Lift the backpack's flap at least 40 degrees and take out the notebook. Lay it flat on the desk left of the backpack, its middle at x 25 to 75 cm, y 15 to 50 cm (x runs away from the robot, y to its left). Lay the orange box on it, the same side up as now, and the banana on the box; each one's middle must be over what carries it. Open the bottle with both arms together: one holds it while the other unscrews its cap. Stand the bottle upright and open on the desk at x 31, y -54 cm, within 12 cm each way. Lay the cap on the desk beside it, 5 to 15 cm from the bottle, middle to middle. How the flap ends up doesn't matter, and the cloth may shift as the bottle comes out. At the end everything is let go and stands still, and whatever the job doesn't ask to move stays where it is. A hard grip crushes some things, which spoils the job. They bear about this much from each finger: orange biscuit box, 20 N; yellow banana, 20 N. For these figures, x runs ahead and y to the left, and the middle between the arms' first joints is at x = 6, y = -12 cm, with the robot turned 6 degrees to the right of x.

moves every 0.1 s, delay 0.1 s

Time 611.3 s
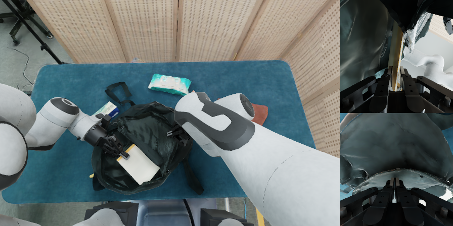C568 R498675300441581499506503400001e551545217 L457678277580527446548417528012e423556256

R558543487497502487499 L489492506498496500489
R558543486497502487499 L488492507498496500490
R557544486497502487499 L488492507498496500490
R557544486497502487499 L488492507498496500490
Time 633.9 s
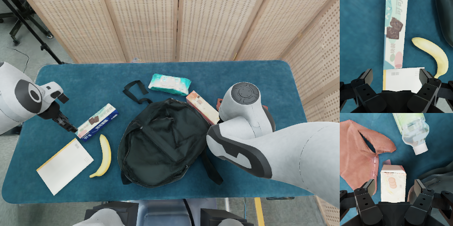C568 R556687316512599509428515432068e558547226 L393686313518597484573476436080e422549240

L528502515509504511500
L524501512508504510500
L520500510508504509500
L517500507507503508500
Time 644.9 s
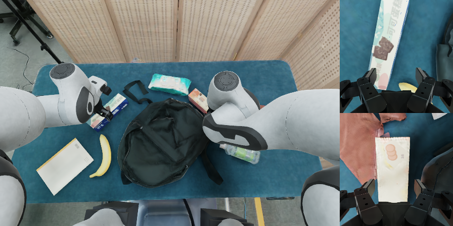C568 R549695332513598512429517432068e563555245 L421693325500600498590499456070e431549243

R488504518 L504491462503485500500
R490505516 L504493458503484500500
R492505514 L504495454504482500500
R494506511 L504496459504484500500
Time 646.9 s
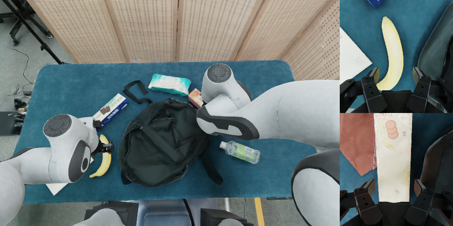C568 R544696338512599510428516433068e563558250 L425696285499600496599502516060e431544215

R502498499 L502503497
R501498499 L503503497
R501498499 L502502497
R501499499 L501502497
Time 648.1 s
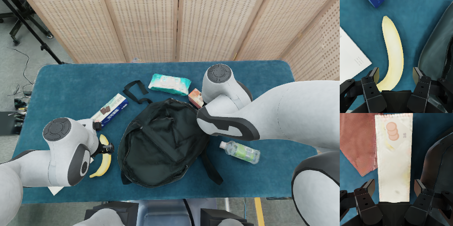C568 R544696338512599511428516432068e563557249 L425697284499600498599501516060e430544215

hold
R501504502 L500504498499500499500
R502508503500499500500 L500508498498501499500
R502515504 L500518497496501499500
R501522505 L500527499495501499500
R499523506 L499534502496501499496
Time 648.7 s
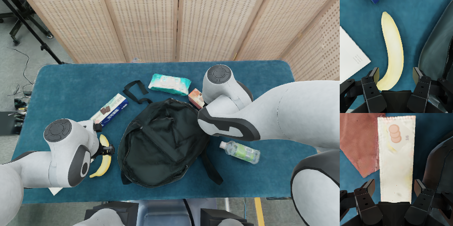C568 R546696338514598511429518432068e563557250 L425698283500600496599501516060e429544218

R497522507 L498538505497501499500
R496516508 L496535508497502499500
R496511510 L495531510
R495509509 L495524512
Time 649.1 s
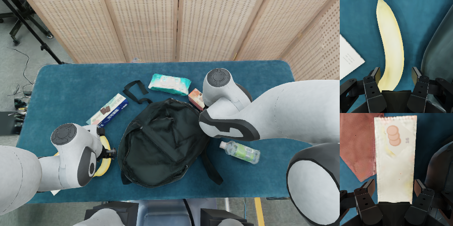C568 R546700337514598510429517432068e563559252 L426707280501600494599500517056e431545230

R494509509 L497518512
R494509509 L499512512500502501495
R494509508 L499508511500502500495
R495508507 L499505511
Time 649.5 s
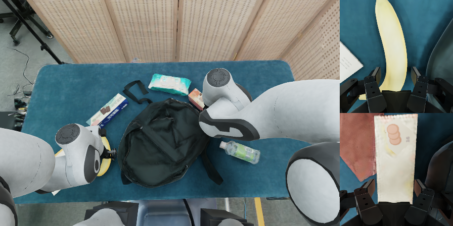C568 R546700338514598511429517432068e563559252 L425711281501600493599501516053e432547238

R495507505 L499504511
R496505502500499501481 L499504511501501500483
R497503500500499501481 L499504510501501500483
R498498499500499500485 L498498509500501500487
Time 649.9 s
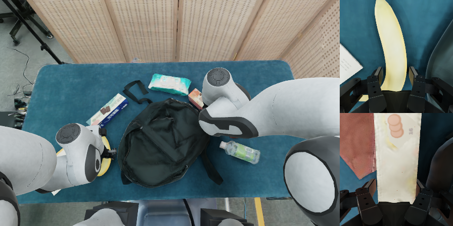C568 R545702340512599511429517432060e564561254 L425711282501600493599500516042e432548239

R500492499500500500494 L498493506
R501483498 L497478505
R502473498 L497465504
R502459498 L496453503
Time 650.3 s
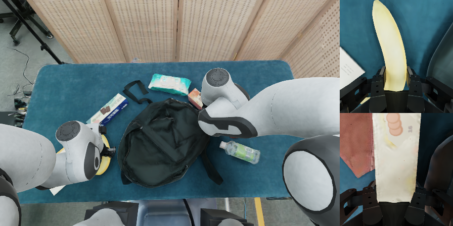C568 R544702340512599511429516431050e564561254 L424710284500600493599501514034e432547238

R504447496 L495444502
R506438494 L483450500501497497500
R508435491498498498500 L471459497501496496500
R508441488498498498500 L466470495501496496500
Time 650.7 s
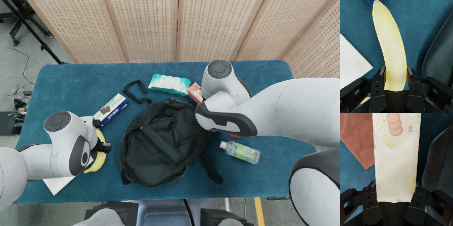C568 R543692342511599512428516433050e562557249 L422699286502600493599500515034e428544223

R505449483498497498500 L460480493500498495500
R501456479498495498500 L457486493499499495500
R499461476497494499500 L453489494499499494500
R500470477497495499500 L465491495499499495500
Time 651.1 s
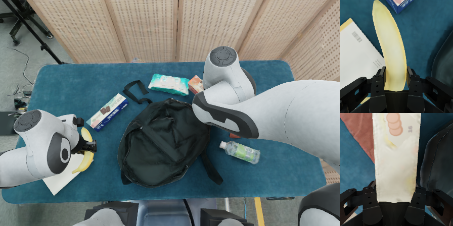C568 R542679343512598513429517432050e560552240 L410694286506600494598495518034e425544215

R495476472498492499500 L465492496498498494500
R489481467498489499500 L464494497498498494500
R484484461498486499500 L458495498498498493500
R488486466498489499500 L465496497497499494500
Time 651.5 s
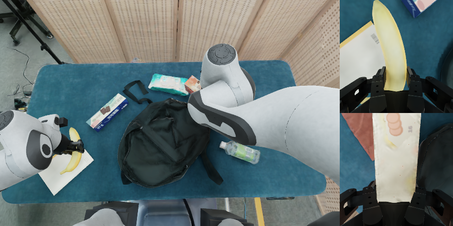C568 R538674339511599513434517426050e557549235 L399692286511599495597490520034e423544215

R486486465499488499500 L463497497497499494500
R484487464499486499500 L462497497497499494500
R479488461500484499500 L457496497497498493500
R485489467500487499500 L466497497497499494500
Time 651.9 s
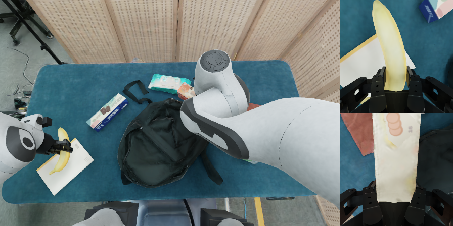C568 R531672332509599513443516419050e554547229 L387691286516599495596485522034e421545219

R485489467501487499500 L464497497497499494500
R486489467501487499500 L463497498497499493500
R484489466501486499500 L458496498497498492500
R489490471500489499500 L466497497497499493500
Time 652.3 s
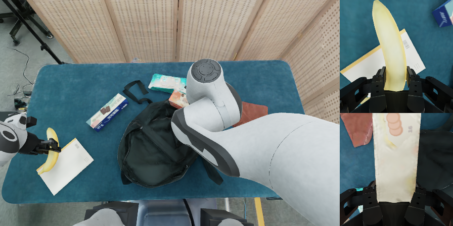C568 R524671325507599514454516413050e551546223 L376690286521598495595481524034e419546226

R494490475501491499500 L464497497497499493500
R498491479501492499500 L462497498497498492500
R499492480501493499500 L457496498498498492500
R501493483500494499500 L465496498498499493500
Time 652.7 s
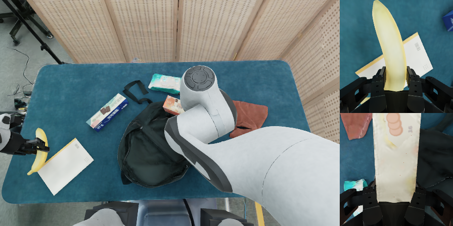C568 R520670321506599515460516410050e550545219 L366690286525597495594477526034e418548233

R503494486500496499500 L464496498498499493500
R505494488500497499500 L463496499498498492500
R507494489 L457495499498498491500
R507494489 L465495499498498493500
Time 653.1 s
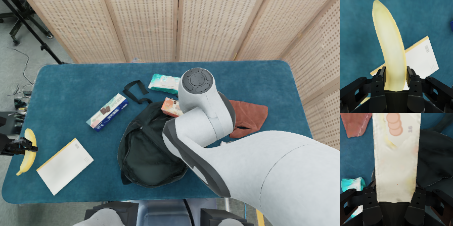C568 R518670319506599515463516408050e549545217 L353689286531595495592472528034e414552243

R507494489 L466495499498499493500
R506494491 L471496501498499493500
R505494494 L474495501499499493500
R504496497 L476495501499499493500
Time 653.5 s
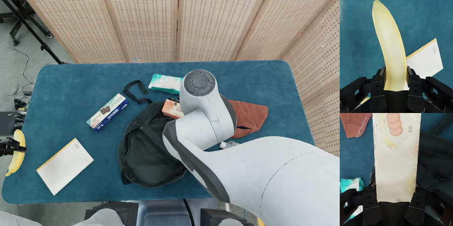C568 R519669317506599515465516408050e548545215 L343689285535594495590468530034e409557250

R503498499 L479494500499499494500
L484493500499499494500
L487493500500499495500
L489492500500498495500
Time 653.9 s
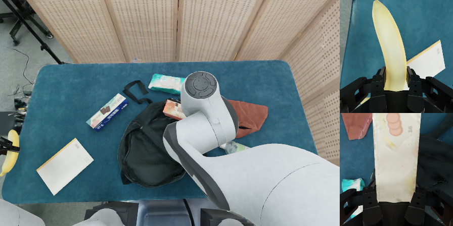C568 R520668316507599516465517408050e548544212 L336689285538592494589466530034e405561255

R498501501 L490491500500498495500
R498501501 L491491499500499495500
R498501502 L490491499500499496500
R498501502 L493491499501499496500
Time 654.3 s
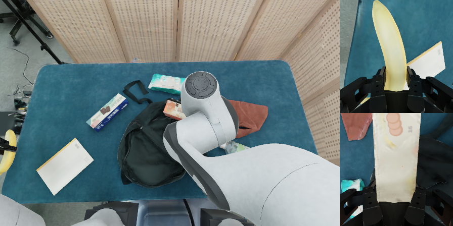C568 R520668316507599515465517408050e548544212 L334689285539592494588464531034e403563256

R498501502 L496491499501499496500
R498501502 L499490499501499496500
R498501502 L500490498500499497500
R498500502 L500490498500499497500
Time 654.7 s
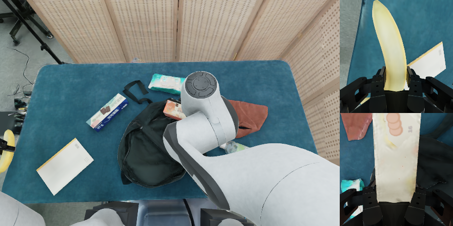C568 R520669316507599515465517408050e548544212 L332690286540591494588464531034e401564257

L501490498500499497500
L500491498
L500493498
L500496499
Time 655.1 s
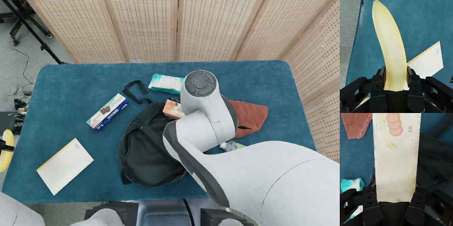C568 R520669316507599515465516408050e548545213 L332688285542591494587462531034e401564257

L501497499
L501498499
L501499499
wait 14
R493500498501497500500
R486500496501494500500
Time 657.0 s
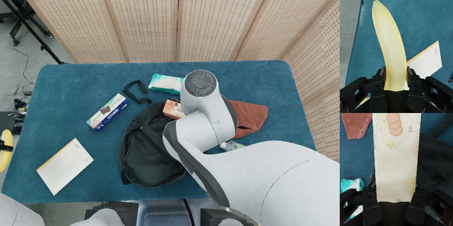C568 R520669316507599515465516408050e548545213 L332687285543590495586461532034e401564256

R471500494501489500500
R460500492501484500500
R458500492501483500500
R455500493501482501500
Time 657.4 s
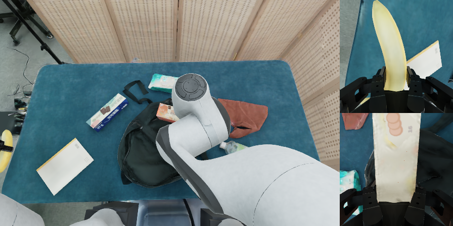C568 R512669314506599515475516405050e547545213 L332687285543590495586461532034e401564256

R454501495500481501500
R453502496500481501500
R451503496500480501500
R450503496500480501500
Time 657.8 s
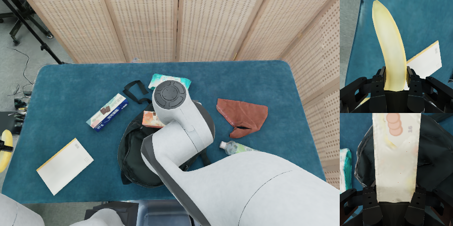C568 R499668310503599516492517402050e546545213 L332687285543590495586461532034e401564256

R451503496500480501500
R451503497500479501500
R451504497500479500500
R451504498500479500500
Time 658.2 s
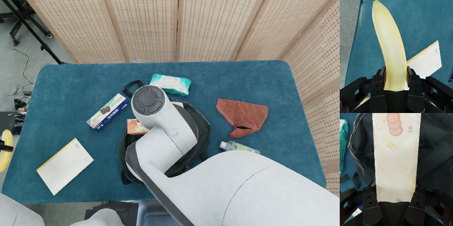C568 R485668307500599516511516402050e545545216 L332687285543590495586461532034e401564256

R450504497500479500500
R449504497500479501500
R450504497499480500500
R450504496499480500500
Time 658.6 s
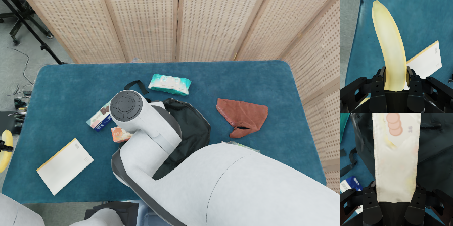C568 R470668304496599517530517406050e544547221 L332687285543590495586461532034e401564256

R449504496499479500500
R450504497499479500500
R449504497499479500500
R449504497499480500500
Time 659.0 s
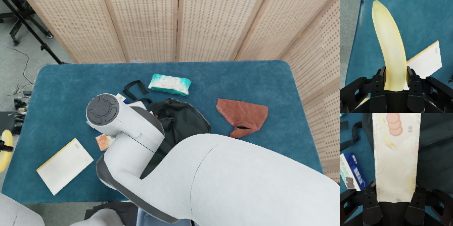C568 R456668300493599516547517414050e542549228 L332687285543590495586461532034e401564256

R449505497499480500500
R448505496499480501500
R447505496499479501500
R448505497499480500500
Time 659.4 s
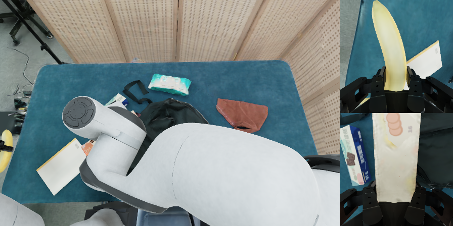C568 R442668297491599514563517424050e538552235 L332687285542590495587461532034e401564256

R448505497499480500500
R447506497500480500500
R448506498500480500500
R448507498500480500500
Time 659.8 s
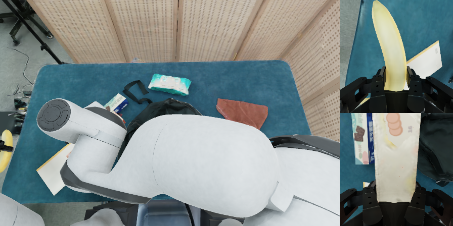C568 R428667293488599511577516438050e534557242 L332687285542590495587461532034e401564256

R448507499499479500500
R448507500500480500500
R448511500500481501500
R448515500500483501500
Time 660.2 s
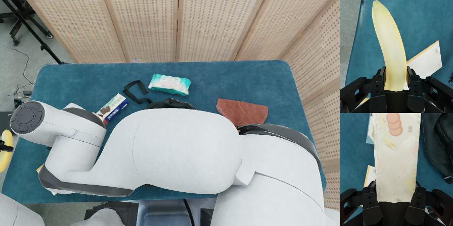C568 R414667290486599508587516454050e527563247 L332687285542590495587461532034e401564256

R451517500500484500500
R454525500500489500500
R456532500501492500500
R458538500501495500500
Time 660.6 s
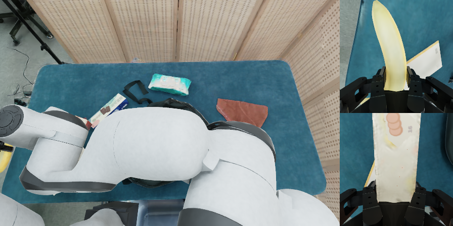C568 R401670286485599506593516466050e519571251 L332687285542590495587461532034e401564256

R469532503501496500500
R472535503
R474537504
R475538504
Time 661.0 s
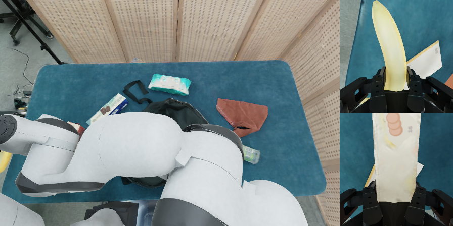C568 R392678283485599505594516470050e511579253 L332687285542590495587461532034e401564256

R479542504
R484543505
R488541507
R490531508
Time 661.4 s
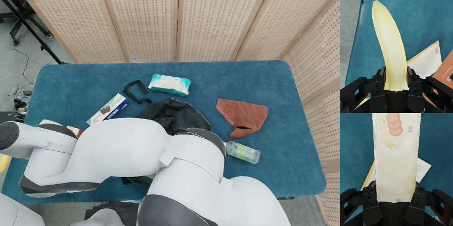C568 R388689282486599504595514471050e506586253 L332687285542590495587461532034e401564256

R492526508502502502500
R492522508502502502500
R493521507502502502500
R493520507502502502500
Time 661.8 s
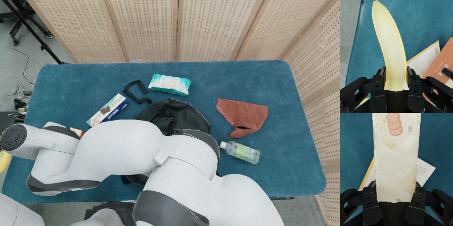C568 R388695282486599503595514471050e504590254 L332687285542590495587461532034e401564256

R494519506503502502500
R494518506503501502500
R494518506503501502500
R494517506502502502500
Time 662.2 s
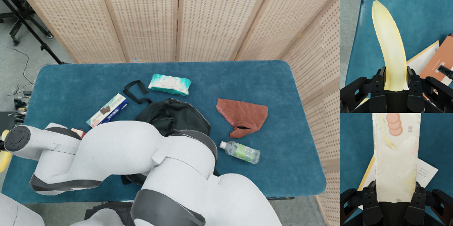C568 R387698283486599504595514471050e503591255 L332687285542590495587461532034e401564256

R495516506502502502500
R495514506502502502500
R495512505502502502500
R495510505503501502500
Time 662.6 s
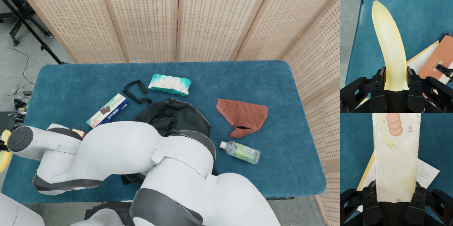C568 R387700283486599503595514471050e502593255 L332687285542590495587461532034e401564256

R494509505503501502500
R495509505503501501500
R495509505502502501500
R496508504e499509504
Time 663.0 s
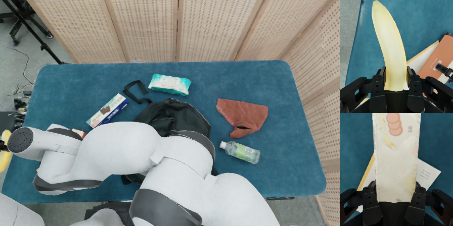C568 R387701283486599505595515471050e502593255 L332687285542590495587461532034e401564256

R497506503
R498503502
R499503500
R500503499
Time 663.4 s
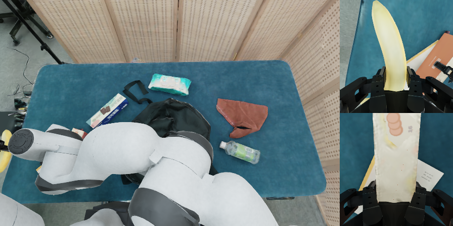C568 R386702284486599507594516470050e502594255 L332687285542590495587461532034e401564256

R500503499
R501502499
R501502499
R501502499
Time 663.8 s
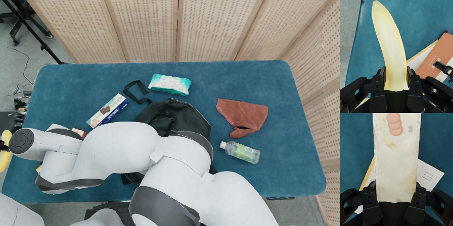C568 R386702284485599506594516470050e502595255 L332687285542590495587461532034e401564256

R501502499
R501501499
hold
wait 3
R501500499500499500526
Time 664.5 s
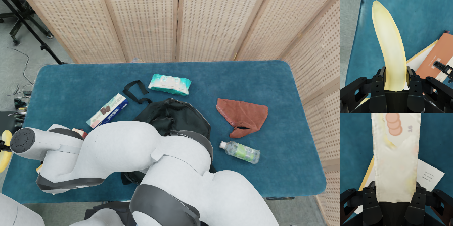C568 R386703284485599506594516470050e502596256 L332687285542590495587461532034e401564256

R501500499500499500526
R501500499500499500523
R500496500501499500514
R499494501501499501505
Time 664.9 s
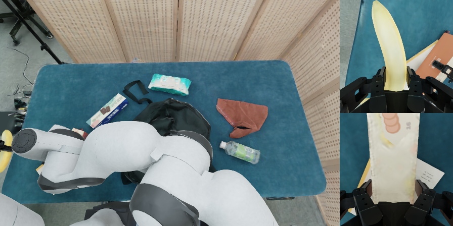C568 R386704284486599505594515470073e502596256 L332687285542590495587461532034e401564256

R499493501
R501489502
R503486502
R505475501
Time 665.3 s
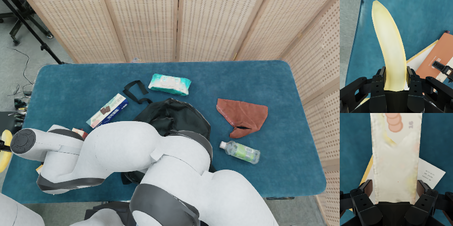C568 R386703284485599505594516470076e502596256 L332687285542590495587461532034e401564256

R508466499
R515458497500501498500
R521453496500502497500
R531454497498507496500
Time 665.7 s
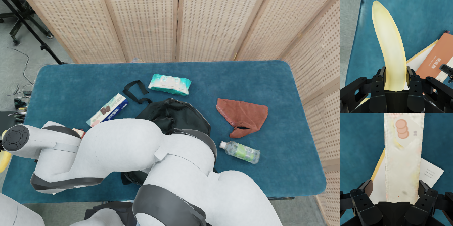C568 R385694285483598507594519470076e504591256 L332687285542590495587461532034e401564256

R539457498497511496500
R544464499497514496500
R548468500497516496500
R551470499496518496500
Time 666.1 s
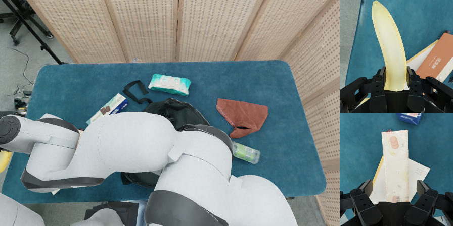C568 R391681287484598507591518463076e510582254 L332687285542590495587461532034e401564256

R552470499496519496500
R543476497497515496500
R546481495497515496500
R550485493497515496500
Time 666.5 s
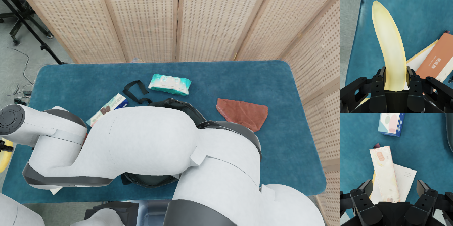C568 R401673290487599507585515450076e518573252 L332687285542590495587461532034e401564256

R556486493496517497500
R545489494497513497500
R547492493498513498500
R548495492498513499500
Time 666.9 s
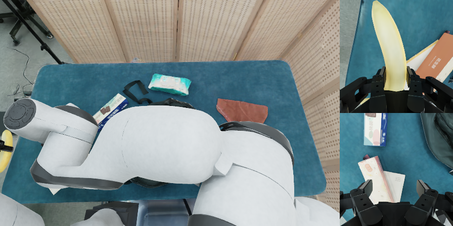C568 R413670291491599507580511441076e524566249 L332687285542590495587461532034e401564256

R553498490498515499500
R546498492498513499500
R548497492499513499500
R549496492499514500500e519473464
